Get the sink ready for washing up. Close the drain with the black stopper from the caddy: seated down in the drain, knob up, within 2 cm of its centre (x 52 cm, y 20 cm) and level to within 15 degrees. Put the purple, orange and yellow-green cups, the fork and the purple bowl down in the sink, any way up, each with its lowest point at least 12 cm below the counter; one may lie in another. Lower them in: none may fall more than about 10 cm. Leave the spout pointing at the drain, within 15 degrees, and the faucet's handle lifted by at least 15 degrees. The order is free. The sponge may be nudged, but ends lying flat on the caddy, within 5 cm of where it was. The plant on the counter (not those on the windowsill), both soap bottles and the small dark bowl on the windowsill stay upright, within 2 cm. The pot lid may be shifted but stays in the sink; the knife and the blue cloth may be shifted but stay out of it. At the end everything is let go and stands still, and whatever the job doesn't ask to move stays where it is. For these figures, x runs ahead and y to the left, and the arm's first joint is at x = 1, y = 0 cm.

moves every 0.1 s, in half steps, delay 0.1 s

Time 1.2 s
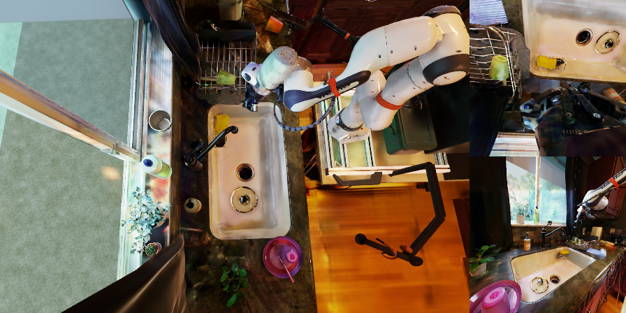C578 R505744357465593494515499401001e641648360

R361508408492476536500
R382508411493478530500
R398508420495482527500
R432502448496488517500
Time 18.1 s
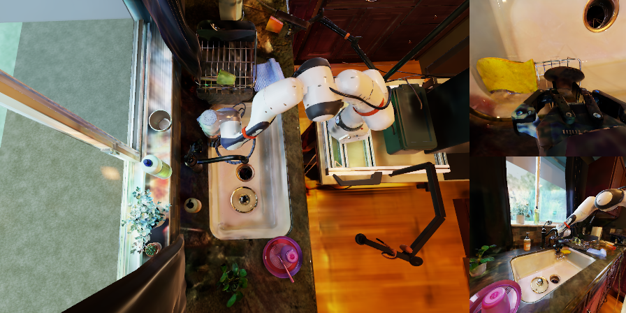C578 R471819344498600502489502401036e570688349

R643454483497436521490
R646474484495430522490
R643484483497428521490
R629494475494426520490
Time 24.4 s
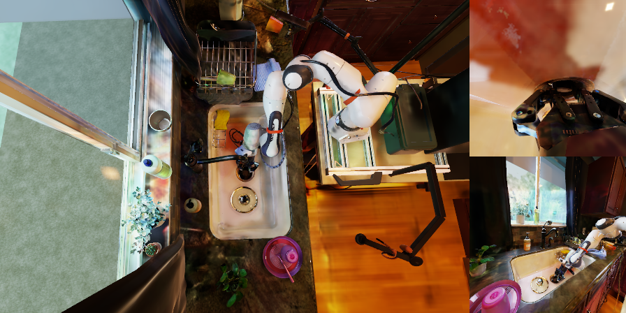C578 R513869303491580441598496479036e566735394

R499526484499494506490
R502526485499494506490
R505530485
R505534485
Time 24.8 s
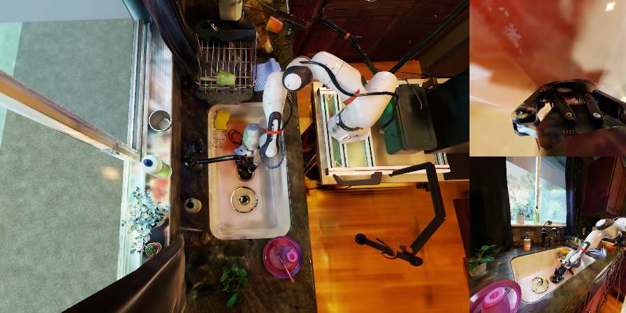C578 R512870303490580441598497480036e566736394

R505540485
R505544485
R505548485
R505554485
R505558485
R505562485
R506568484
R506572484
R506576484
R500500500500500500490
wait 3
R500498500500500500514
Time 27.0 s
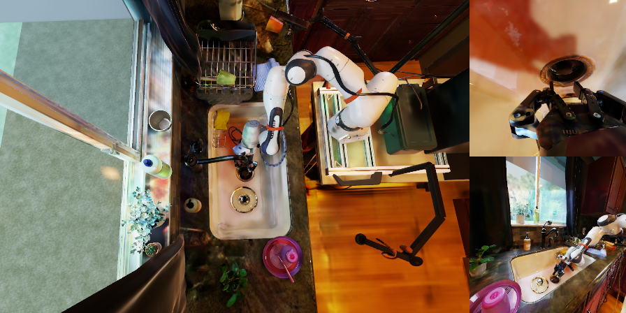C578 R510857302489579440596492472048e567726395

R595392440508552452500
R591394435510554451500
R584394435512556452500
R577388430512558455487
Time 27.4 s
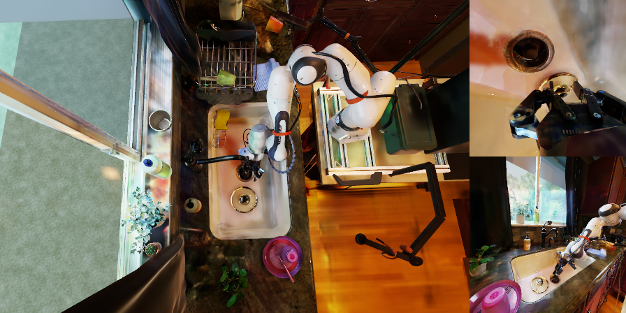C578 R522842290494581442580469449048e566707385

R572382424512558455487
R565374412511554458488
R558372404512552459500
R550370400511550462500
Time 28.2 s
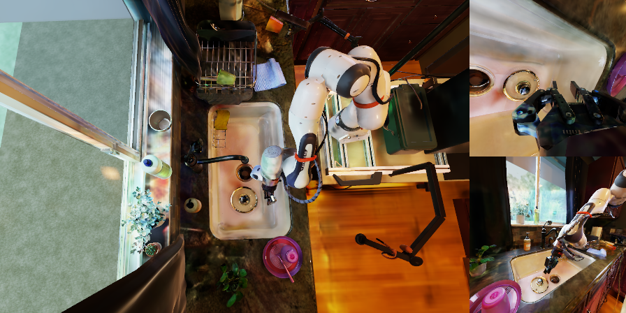C578 R539807257504585447523448418035e581674356

R535414379505526485500
R536436380502518492500
R534452382502512496500
R530462391500508500500
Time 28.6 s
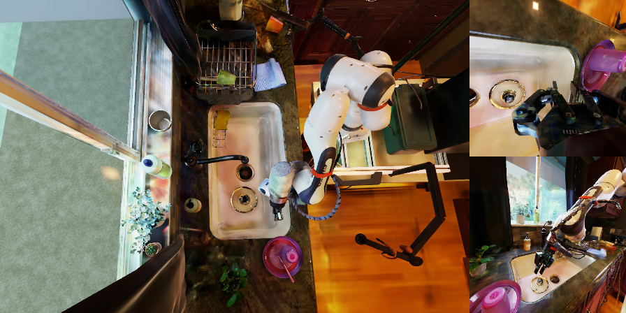C578 R547795239505586449509448415035e590667344

R525468401
R510476434
R496482464
R487488487
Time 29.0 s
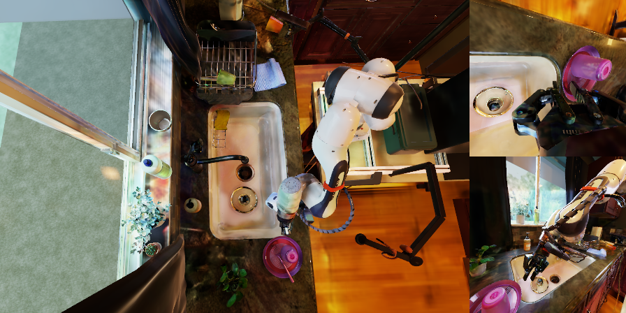C578 R553792225505586449507448415035e593667335

R483490499
R485490498
R492490495
R498492494
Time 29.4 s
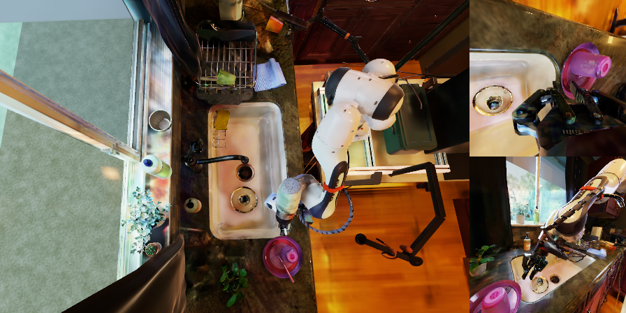C578 R551791225504586448506448415035e593667335

R504494495
R503496498
hold
hold
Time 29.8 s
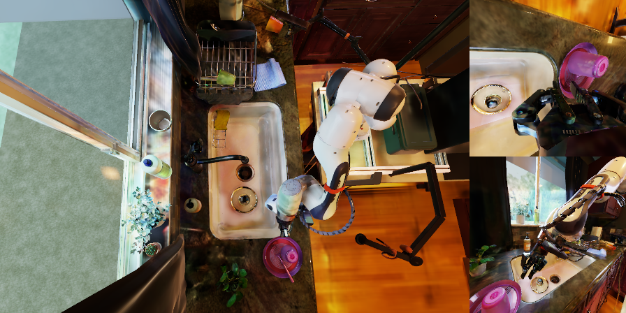C578 R551790224504586449507448415035e594667334

R500502504
R502502503
R501502502
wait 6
R502518492
R504532481
R503546472500498500492
R503556463500500500492
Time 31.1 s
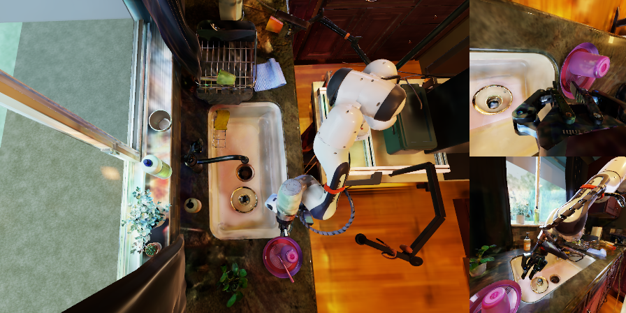C578 R551792224504586449506449414034e594667333

R497556454497500499493
R492556450
R489552453
R486550455
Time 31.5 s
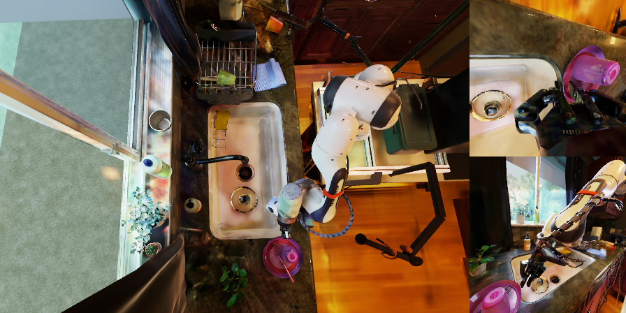C578 R554798221505586450506450414027e592670330

R485538462
R485528469
R487518475
R485512481499498506500
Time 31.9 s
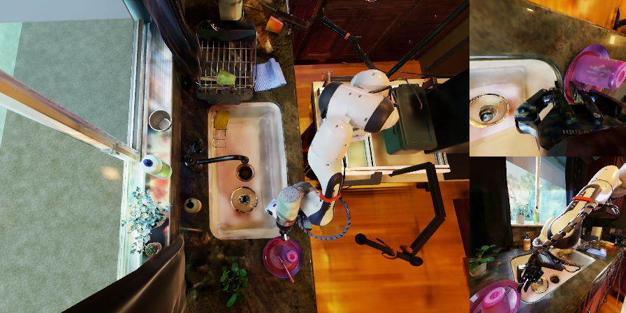C578 R553802219506586449504449414027e590674327

R487512482499498506474
R489512483499498506474
R492512484498498504476
R494512487498498501492
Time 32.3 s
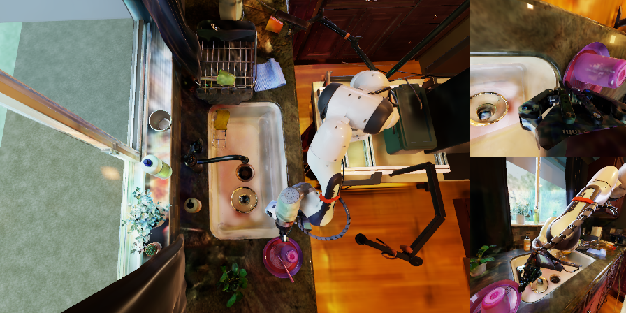C578 R552802217504586449506449414006e589674326

R497510495
R500510500
R502510503
R503510505
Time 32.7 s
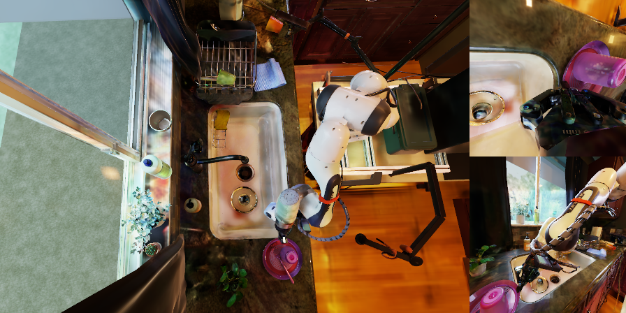C578 R551802216504586448507448415003e589676326

R504510507
R504510507
R504510507
R504510507
R504510507
R504510507
R504510507
R504510507
R504510507
R504510507
R504510507
R506484517502504499498
R508456528502508499498
R504442566500512500498
R499426603500514500498
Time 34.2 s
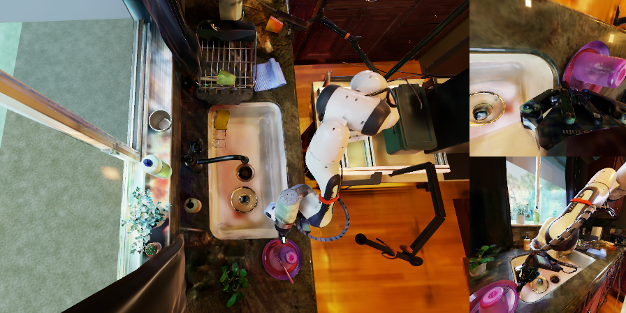C578 R551802216503585448505448415003e589675327

R493430646503514501498
R489442677503512501498
R489458692505508504498
R490470693505508504498
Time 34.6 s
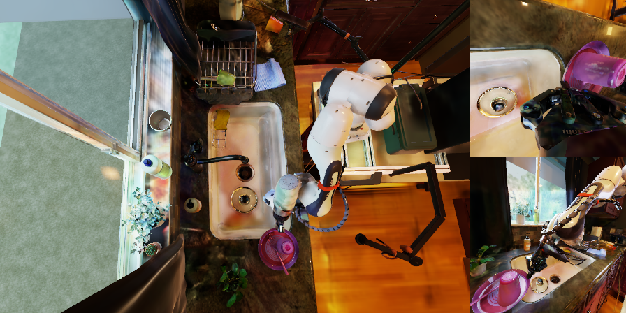C578 R547794230501584446498446416003e590668338

R492476690505508504498
R494480686507508503498
R495482683508506505498
R495488683509506504498
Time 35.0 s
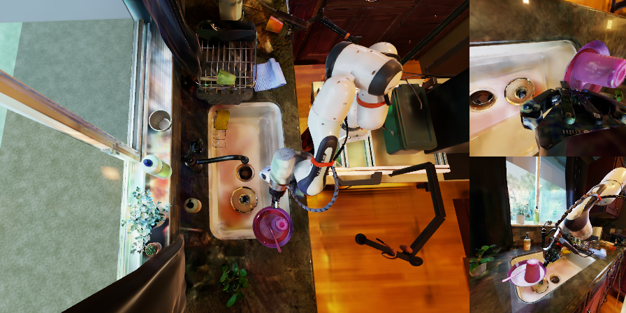C578 R542791255498584445493445417003e594662355

R496498680508504502498
R494508679510502501498
R492524675510498501498
R491534669509496499498
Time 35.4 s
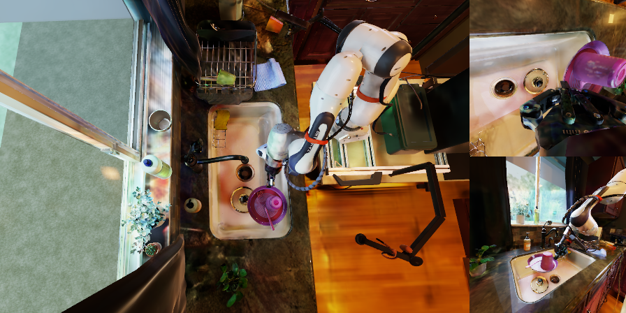C578 R537790279495584446491445417003e600658368

R487546659507492500498
R485552652507488500498
R482562644506486498498
R478568634503484498498
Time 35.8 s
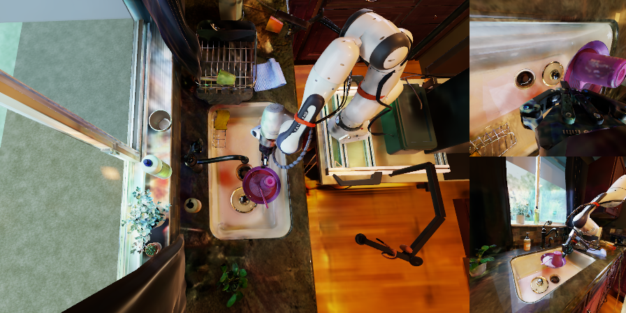C578 R531796303495585448493448415003e602659375

R472584610499484498498
R467600582494486499498
R467620545493488497498
R467636519492490498498
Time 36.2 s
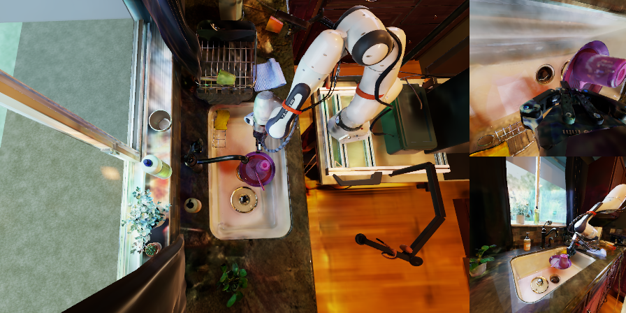C578 R526809323498587451497451413003e596665383

R465644501493490500498
R464648495494492502498
R465642494496494500498
R465634496497494502498
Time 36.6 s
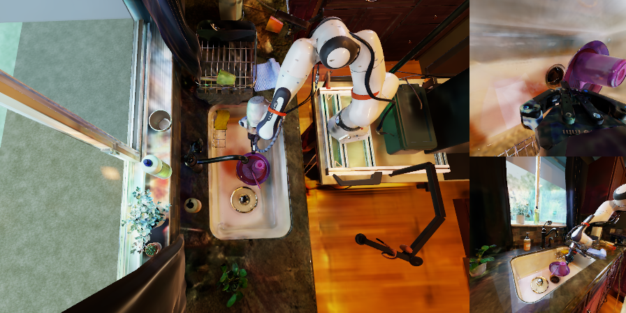C578 R522831326501586450498450414003e580682388

R472616497497496502498
R479600497
R486574497
R492552498
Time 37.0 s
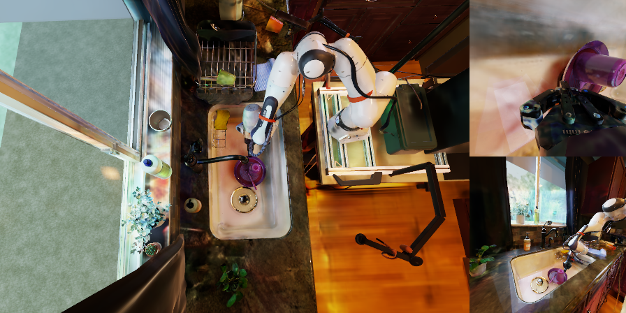C578 R519851326501586449498449414003e570699389

R493532500
R494520499
R496504500
R497494499
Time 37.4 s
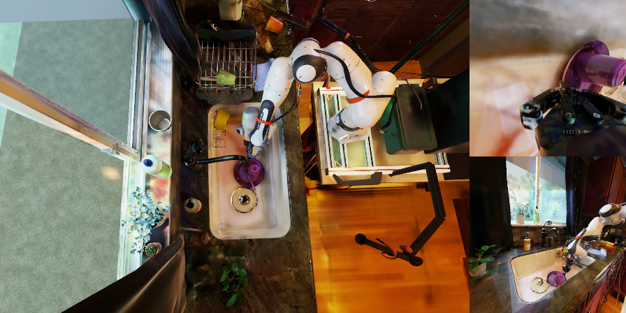C578 R518859326501586449497449414003e567707390

R500490500
R500490500
R500490500
R503490501
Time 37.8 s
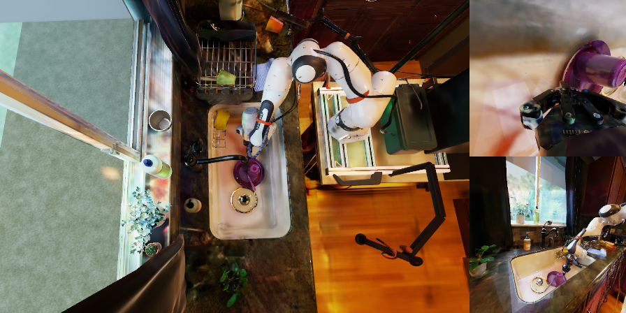C578 R518859326501586448498448414003e567708390

R503490501
R503492501
R504492502
R504492502
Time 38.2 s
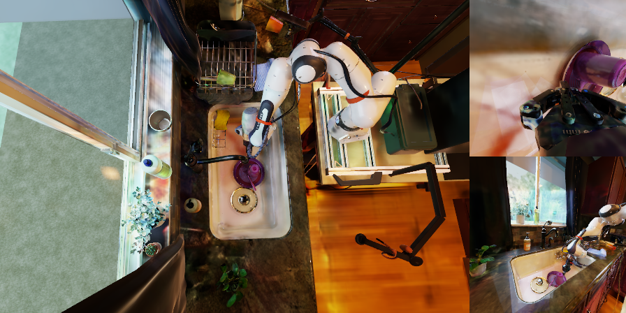C578 R518859325501586448500448414003e567708390

R504492502
R504492502
R504492502
R506492501
R506494501
R506494501
R503496501
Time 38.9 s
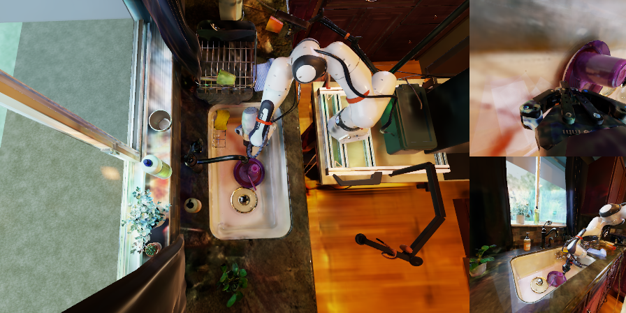C578 R518858326501586449501449414003e567707390

hold
hold
hold
hold
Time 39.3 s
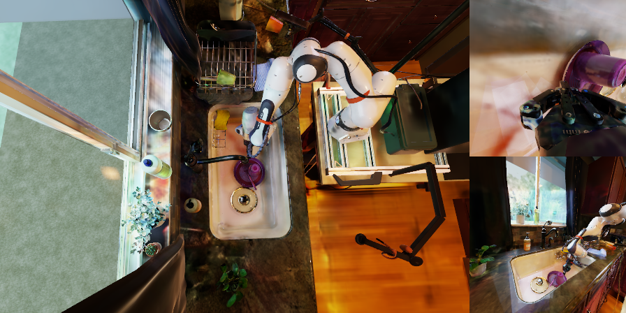C578 R518858326501586449500449414003e568707390

hold
R499498498500502500526
R500496500500502500526
R499478510500502500525
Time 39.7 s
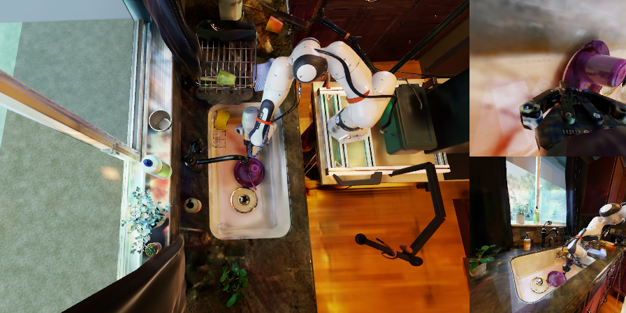C578 R518858326501586449500449414010e568706390

R501462523500500500512
R503434538
R506412551500502500500
R510380553502504499500
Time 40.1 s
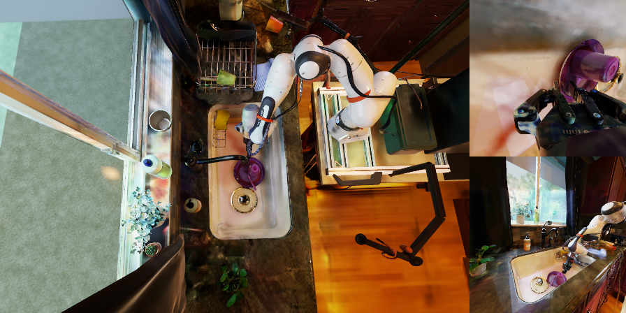C578 R517853328500586448500448414029e570702392

R516356551504508500500
R520336547508510497500
R524324542510512496500
R524320542513514494500
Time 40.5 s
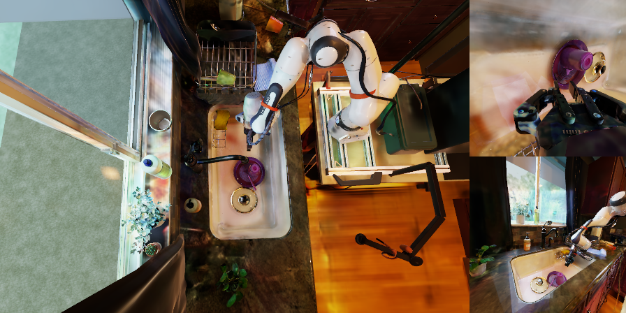C578 R517833335497585448497448415029e581685393

R520318547514516496500
R510322557514518496540
R499326567514518496540
R486330580515520498540
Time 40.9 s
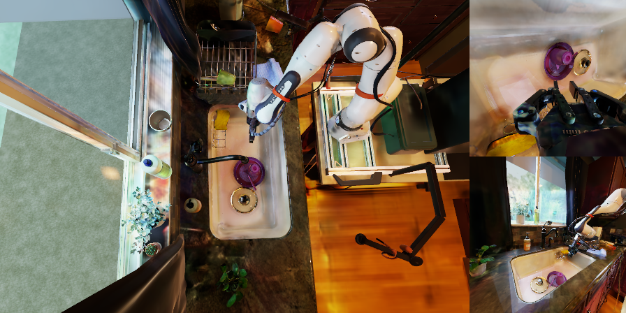C578 R519807341495587451490451414037e598664384

R472334586515520498540
R461334591516520499531
R450332589513520499518
R439332591510520501506
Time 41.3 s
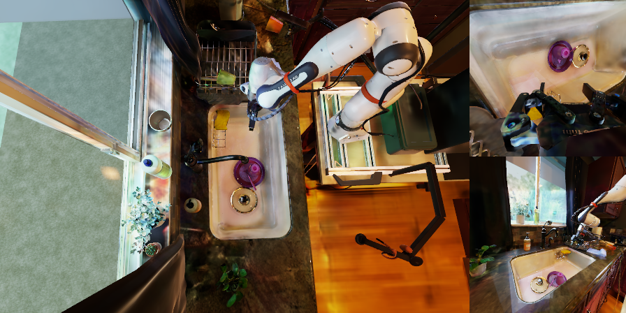C578 R518785353493590457481457412084e614653369

R435336595508520502500
R428360611507518503500
R426386627507516503500
R429428642506510501500
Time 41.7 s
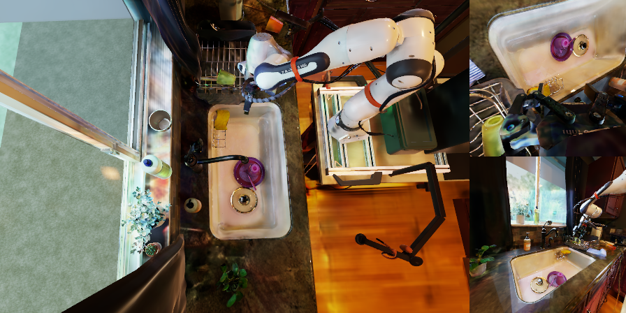C578 R512764367489592462473461412087e621650360

R429462649502508499500
R426494649
R420516647
R418530647
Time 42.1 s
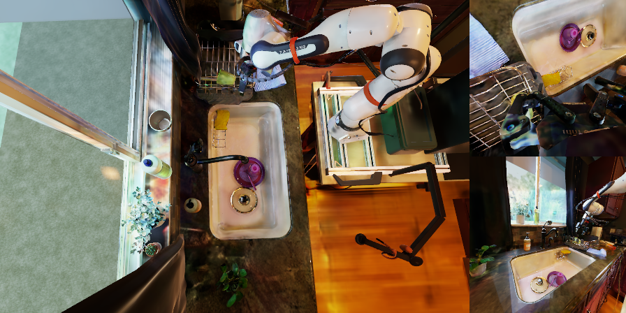C578 R507757386487593466470464412087e619651368

R416534648
R417536649
R418536651
R426532637
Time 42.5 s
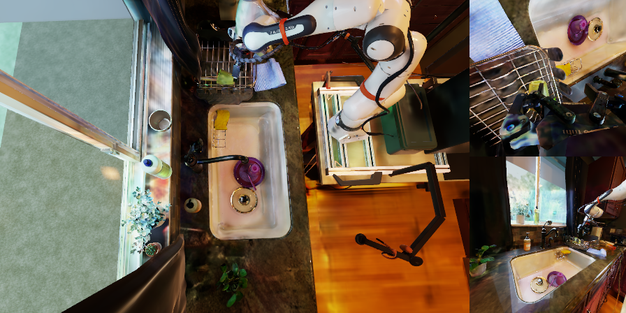C578 R500762405487592464470462413087e612657385

R431532624
R445524589
R459518559
R470514538507500496500
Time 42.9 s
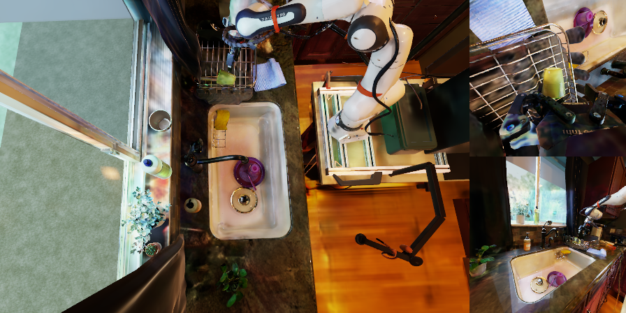C578 R493765419486591462470459414087e606665396

R479512530508500497500
R483510530510500496500
R485510533508500495500
R483510530505502497500
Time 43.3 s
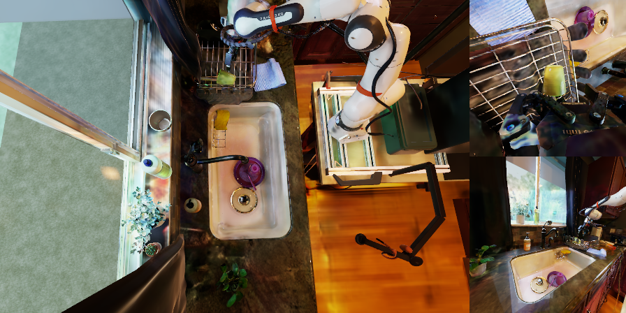C578 R492765420487592463471460413087e605666397

R483508522
R487506513
R494502506
hold
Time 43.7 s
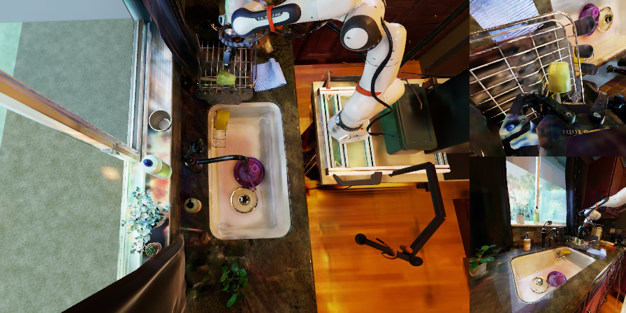C578 R490767423488592464469462413087e603668399

R502494499
R503494498
R505496497
R505496497
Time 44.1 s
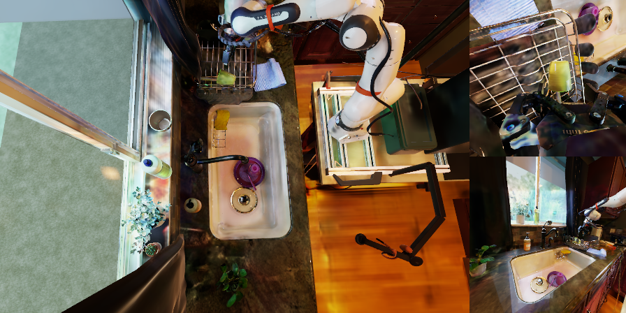C578 R489767423488592464469462413087e602669399

R505498497
R506498498
R506498498
R506498498
R506498498
R506498498
R506500498
R506500498
R504502500
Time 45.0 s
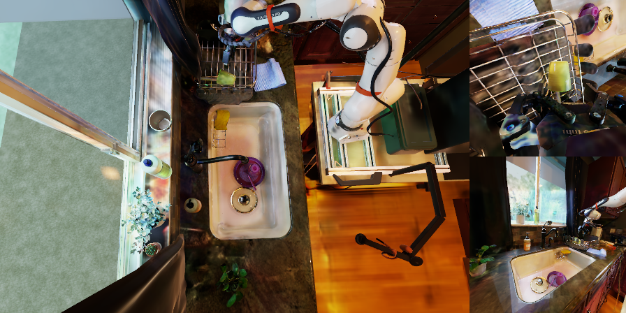C578 R490766423488592464470462413087e602669399

hold
hold
hold
hold
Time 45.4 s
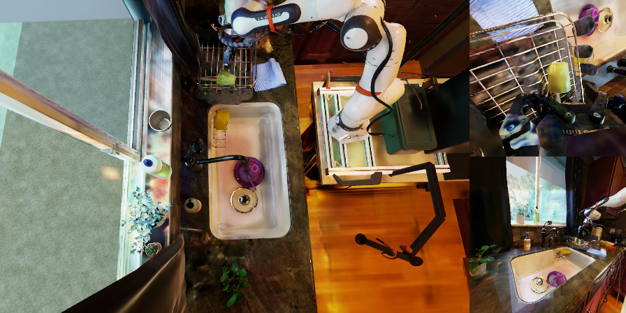C578 R490766423488593464469462413087e603668399

hold
hold
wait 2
R494522490501498502500
R488542481
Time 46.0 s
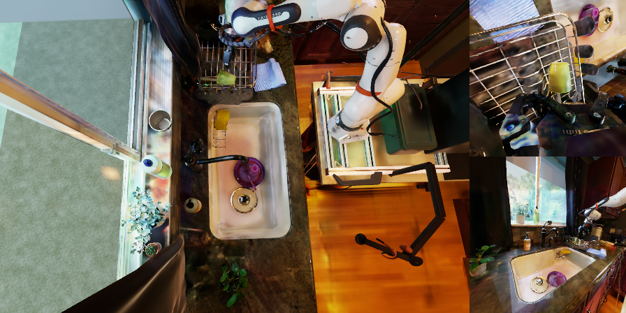C578 R490766423488593464469462413087e603668399

R486560474500496500500
R482570468
R480572472
R479572478
